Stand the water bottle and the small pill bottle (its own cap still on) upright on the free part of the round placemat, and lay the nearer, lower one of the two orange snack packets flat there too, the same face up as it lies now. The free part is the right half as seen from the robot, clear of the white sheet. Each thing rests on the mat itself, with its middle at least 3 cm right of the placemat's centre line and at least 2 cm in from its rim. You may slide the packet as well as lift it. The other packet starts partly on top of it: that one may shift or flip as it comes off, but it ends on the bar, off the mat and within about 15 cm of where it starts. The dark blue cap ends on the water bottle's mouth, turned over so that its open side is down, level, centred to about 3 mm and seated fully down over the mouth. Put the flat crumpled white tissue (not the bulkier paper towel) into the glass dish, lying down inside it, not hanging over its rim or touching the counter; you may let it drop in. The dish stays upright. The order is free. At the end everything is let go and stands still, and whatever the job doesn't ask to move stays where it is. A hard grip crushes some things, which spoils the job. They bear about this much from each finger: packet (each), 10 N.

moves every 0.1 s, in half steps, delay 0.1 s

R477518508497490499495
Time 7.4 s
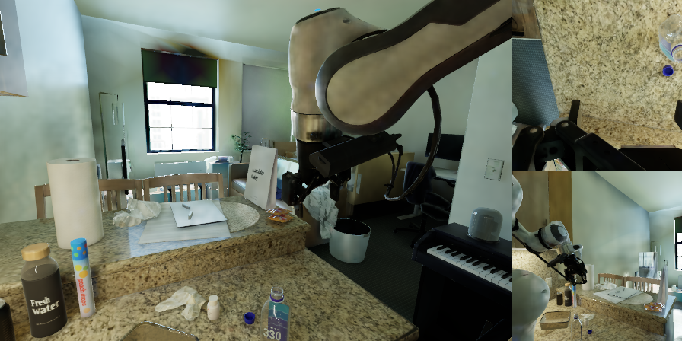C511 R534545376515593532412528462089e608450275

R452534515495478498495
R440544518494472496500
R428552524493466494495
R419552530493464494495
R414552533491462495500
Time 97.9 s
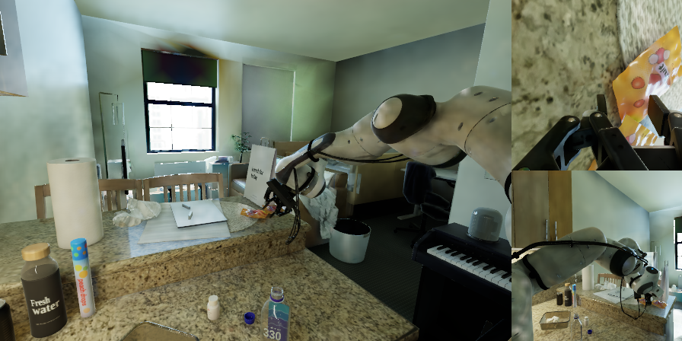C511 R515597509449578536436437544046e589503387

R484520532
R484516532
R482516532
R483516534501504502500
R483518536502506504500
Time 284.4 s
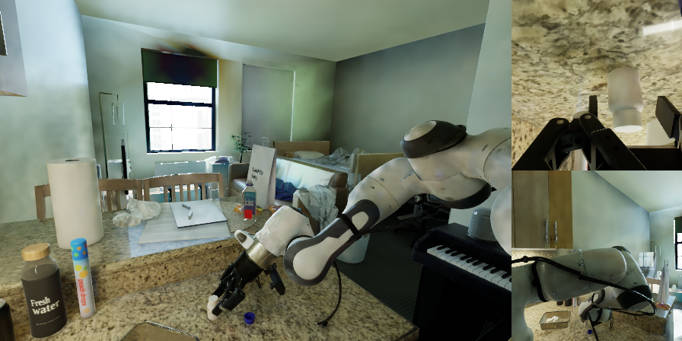C511 R474626403437577488519500402058e608521390

R494506501500502500460
R499500503500500500460
R502498504500500500462
R503498503500500500467
R504498500500500500467
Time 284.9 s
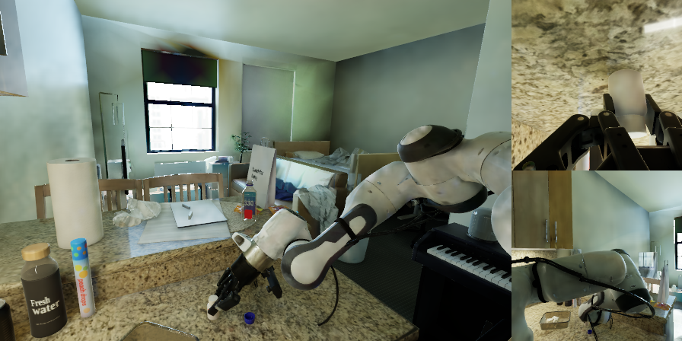C511 R472627403437576488518500402033e607523390

R504498498500500500467
R504498498
R504498498
R504498498
R504498498
R504498498
R503498497
R503498497
R502498495
R500498496
R501498497
hold
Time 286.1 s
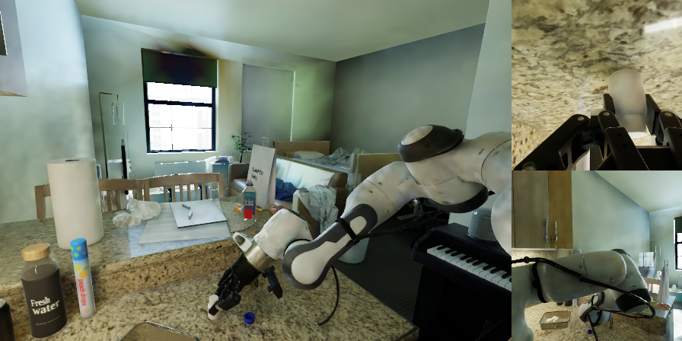C511 R473627403437576488518500402033e607523390

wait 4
R499466503
R501436506500504500490
R506422528501520497490
R515424548500534496490
R520440563502546495490
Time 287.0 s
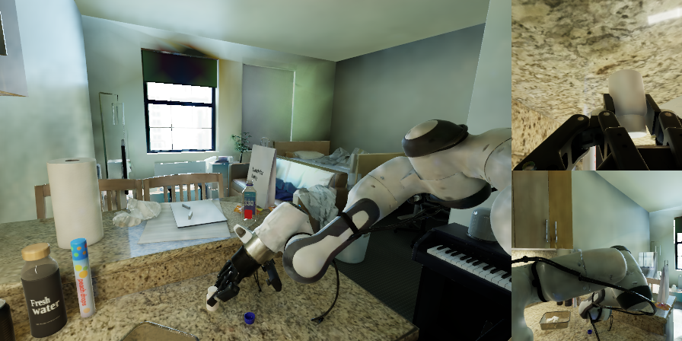C511 R472620405434575491512499401033e606518390

R521464565502544490490e352338460
R514472555505536491490e327346447
R503462569507540492490
R495448581509546491490e294364396
R500444581507550492490e329390395
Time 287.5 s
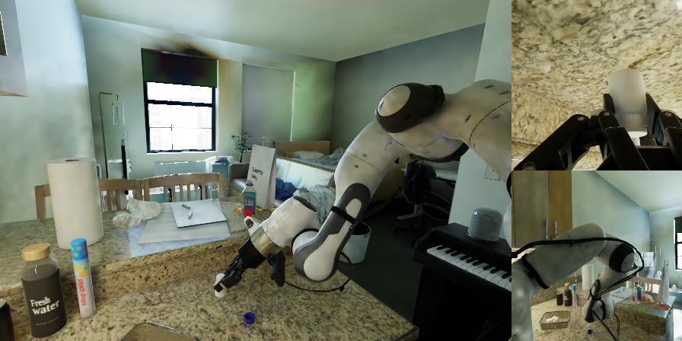C511 R476616414435575507486496401033e587497384

R504442582506554495490
R511452578503554497490
R522470571501554497490
R526480567500554496490
R525484565500554496490
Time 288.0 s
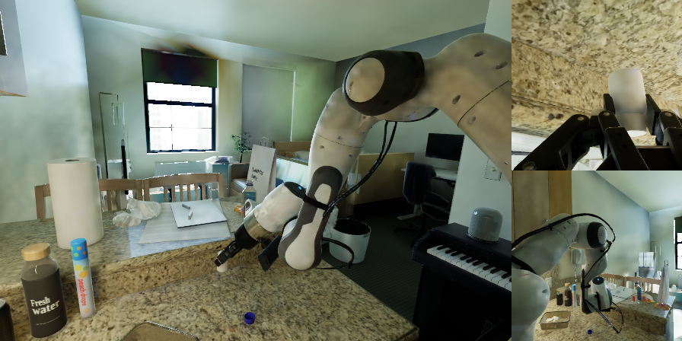C511 R476606431442576530453499412033e563483368

R521484561498554496490e442482441
R518484560498552496490e442488441
R520488559498552495490
R521490561497552493490
R517488562497554493490
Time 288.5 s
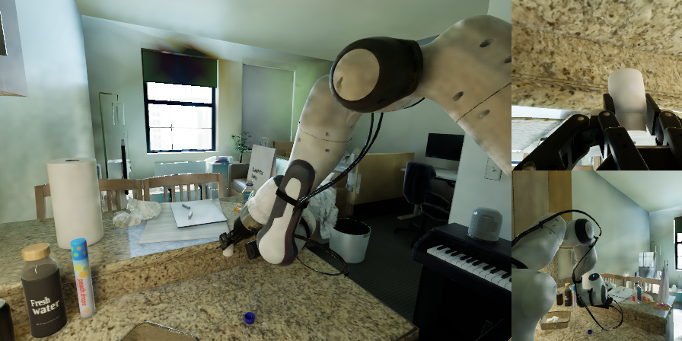C511 R480601444455575549425498434033e552480357

R512488565497554493490
R506490567498552495490
R503494569498552495490
R502500572498552495490
R499504575498552495490
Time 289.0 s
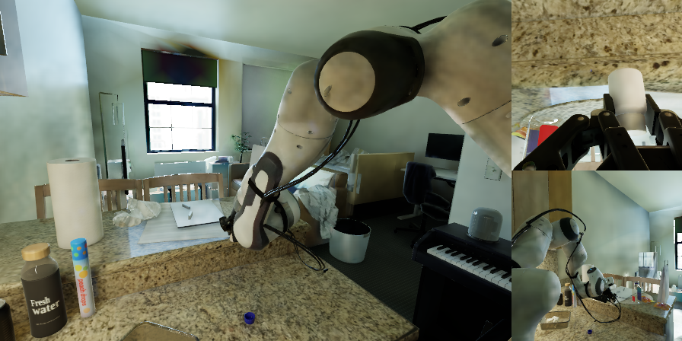C511 R484594456476576560406498465033e542481344

R495504577500550496490
R494504578502550495490
R494506579502548495490
R493508580501548493490
R490514584501542493490
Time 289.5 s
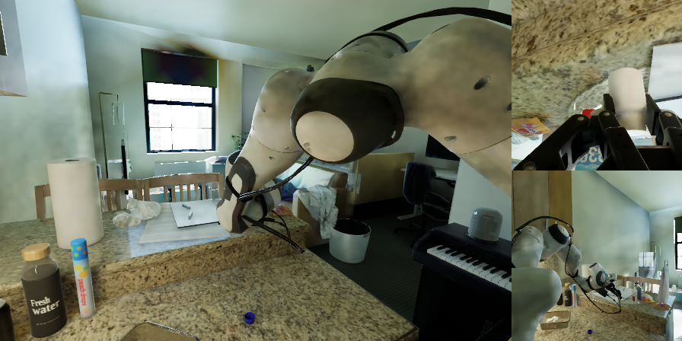C511 R488589470498577564400498500033e532490337

R490520584501536493490
R485528564500524496490
R486540557498512495490
R487546548498504495490
R487548543496500495490
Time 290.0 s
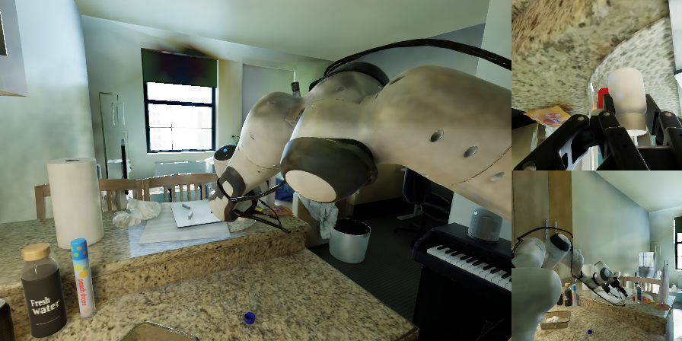C511 R490587483512576564402498520033e529501341

R485544531496498495490
R481546522494498496490
R479550512494498496490
R479552507492496497490
R480552505492496497490
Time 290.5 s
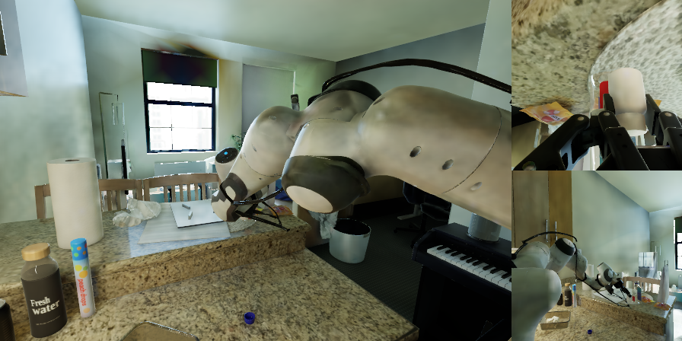C511 R492589490513575565402498522033e531507346

R481554502492496497490
R480556500492496497490
R479556497490496498490
R479552492490496498490
R479546492491496500490
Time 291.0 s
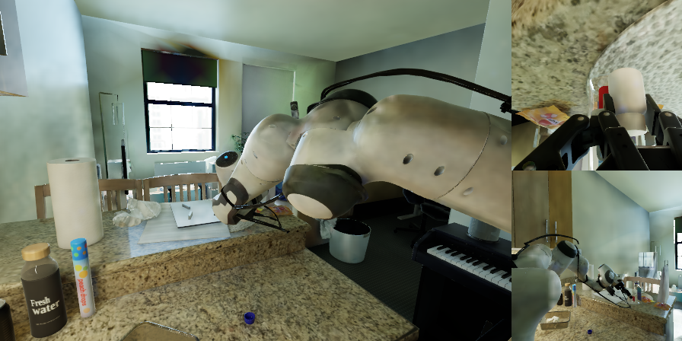C511 R492592492514574565402499521033e531510349

R480540489493498499490
R480538489493498499490
R480538489492496497490
R482538489492496497490
R485534491492496497490
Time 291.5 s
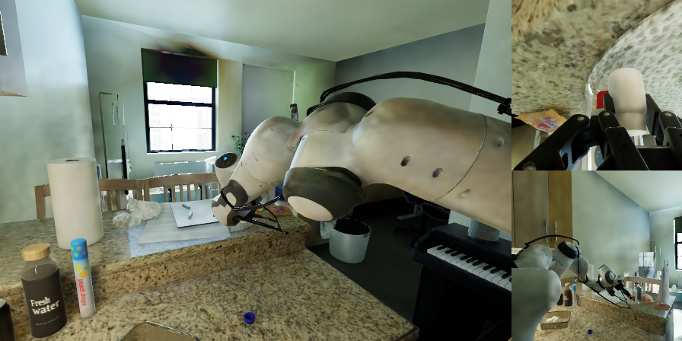C511 R491593491513575565402499522033e531511349

R489524496495496498490
R496510500
hold
hold
hold
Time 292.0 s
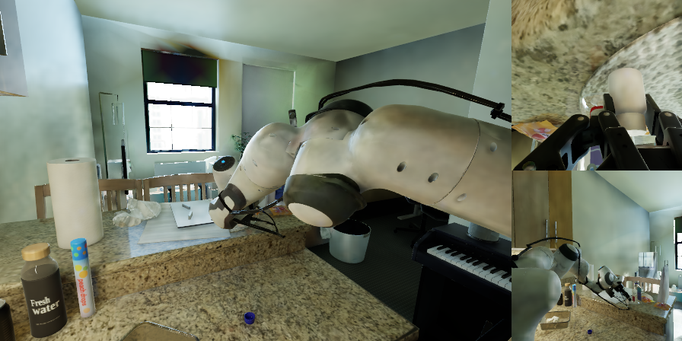C511 R489597491513577563402500521033e531513350

hold
hold
hold
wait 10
R501500497500500500518
R501500497500500500518
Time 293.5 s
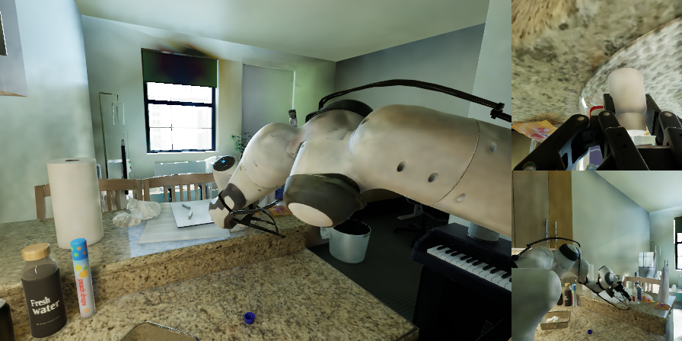C511 R489597491513577563402500520033e531513350

R501500497500500500518
R500496500500500500511
R499490503
R499490503
R499490503
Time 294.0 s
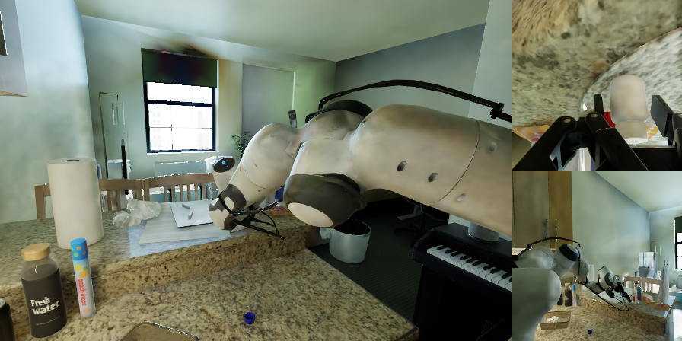C511 R489598490513577562402500520051e531513350

R499492503
R501494502
R501496502
hold
hold
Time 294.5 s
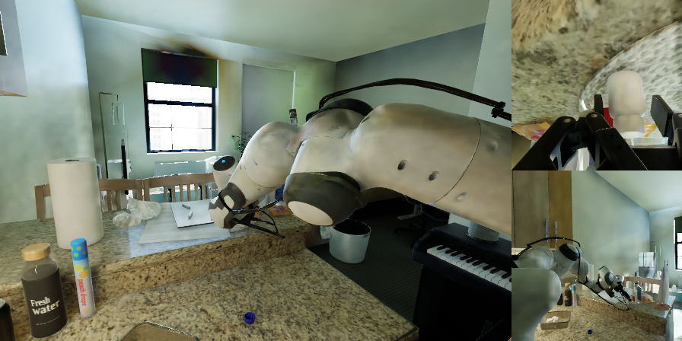C511 R489597490513577562402500520051e531512350

R498480486
R495462469
R494450443495502502500
R495446421488502503500
R500452414485504505500
R512480405471506509500
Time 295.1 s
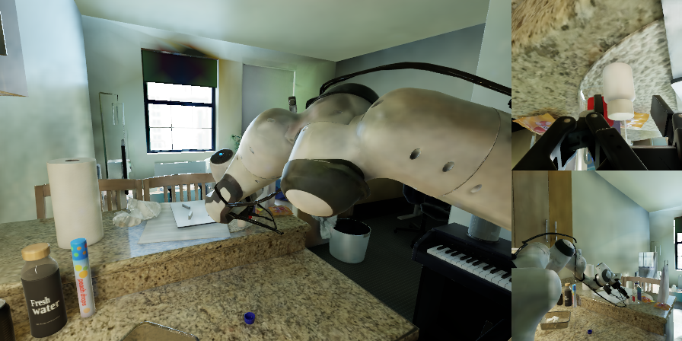C511 R487590485512578562402499520051e530506345

R522508398460508514500
R525528396449508519500
R523536395446508520500
R520534399445508523500
R516532400445508523500
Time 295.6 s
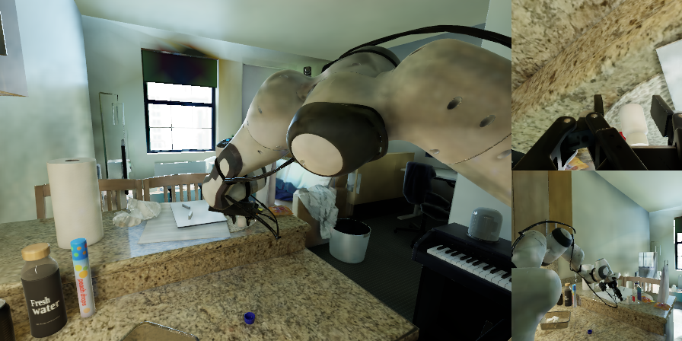C511 R490593467509591541403498525051e533492342

R514530401445510525500
R515530403447510524500
R516530405447510524500
R517530407449510523500
R518528408448510521500
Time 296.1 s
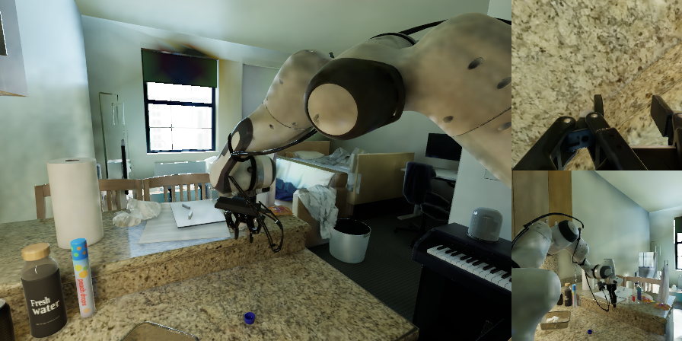C511 R493601449498600508405495531051e541484347

R518528408448512521500
R519528410448512521500
R519528412448512521500
R520530414448514521500
R521530416448514521500
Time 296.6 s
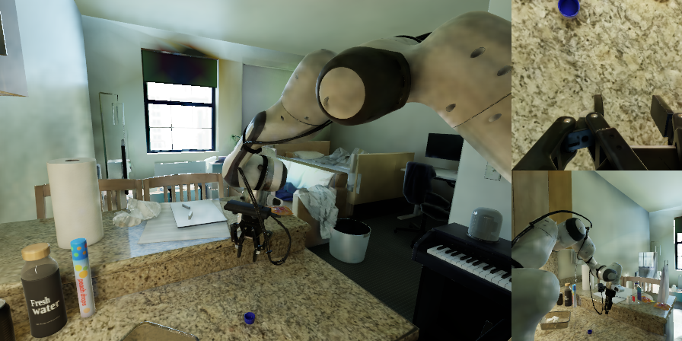C511 R496608430485596476407495537051e547481353

R520530418450514521500
R520530423451514518500
R515524451466512511500
R514526458469510510500
R512526464471510509500
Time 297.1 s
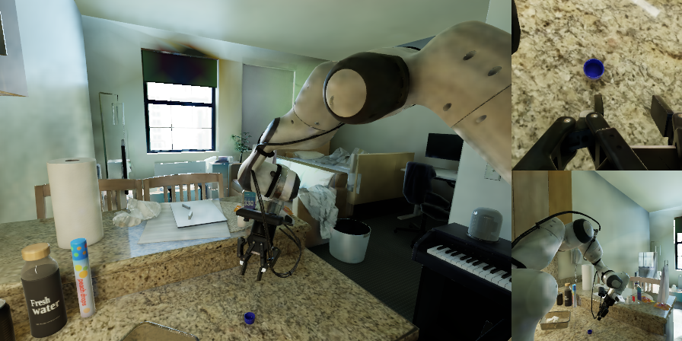C511 R499612414473582450410496543051e552482360

R509526467473510508500
R513526475475510507500
R511524482478510505500
R511522486480510505500
R510520489484508503500
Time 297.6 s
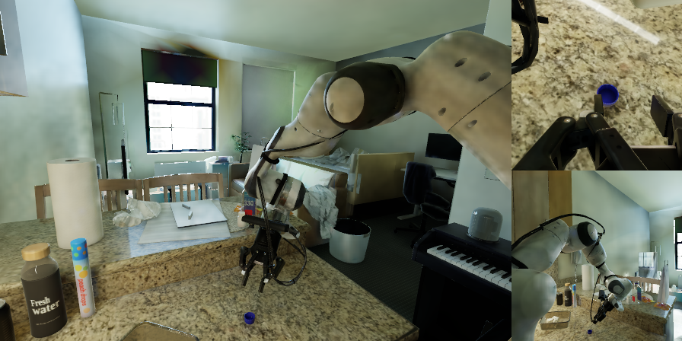C511 R500615406467573440411497545051e554485363

R507516497487508501500
R508516499489508501500
R508516499487508501500
R509516496487508501500
R511518495486508502500
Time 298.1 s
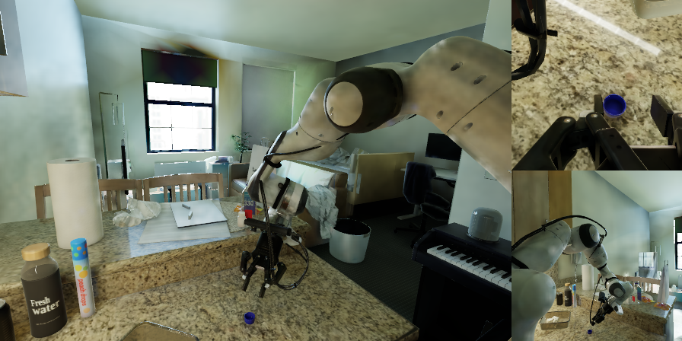C511 R501616403465568436411498546051e555487365

R509516500489508501500
R510514507491506500500
R507512510495506498500
R506510513495506498500
R506510513497506497500
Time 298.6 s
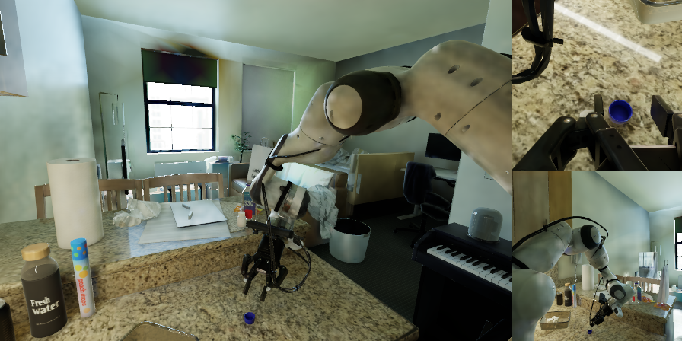C511 R501617401464565433412499547051e556488366

R506510513497506497500
R504510514497506497500
R501508511497506497500
R497506508
R496504506
R495500502
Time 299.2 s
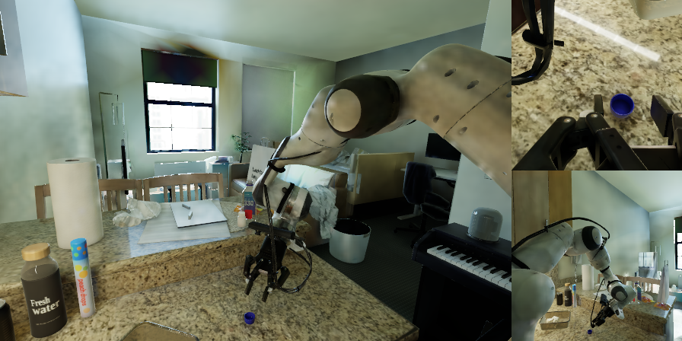C511 R502618402462564433413500549051e556489368

hold
hold
hold
hold
R504500498
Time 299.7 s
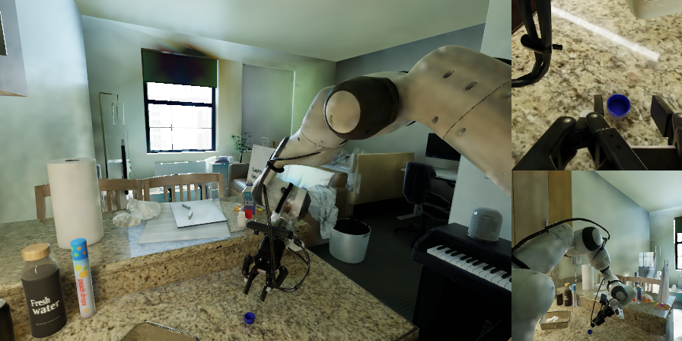C511 R501618403462564433413501550051e556490368

R504500498
R504500498
R504500498
R504500498
R504500498
R504500498
R504500498
R504500498
R504500498
R499520489
R494536483
R494540481
R488544483
R486544489
R484540494504500505500
R484534499504500505500
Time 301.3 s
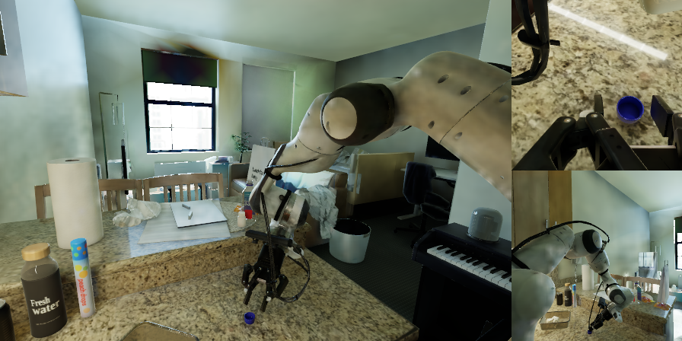C511 R502624399464564432413503549051e554492368

R483530501505502506500
R483528506505502506500
R481528506505502506500
R481530506505500506500
R482528508506500508500
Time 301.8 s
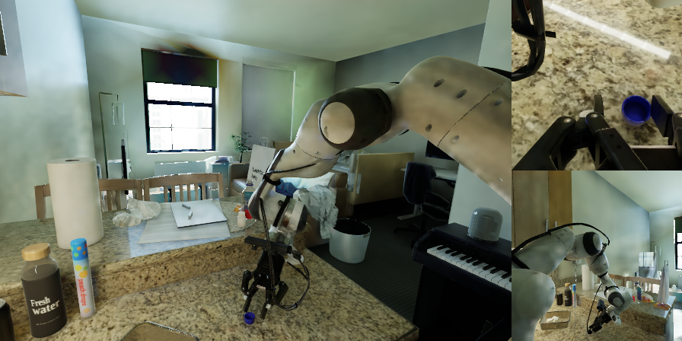C511 R502627397464564432413504549051e554494368

R482526508505500506500
R484526509505500506500
R486524508505500506500
R486524508505500506500
R488524508505502506500
R490522507504502505500
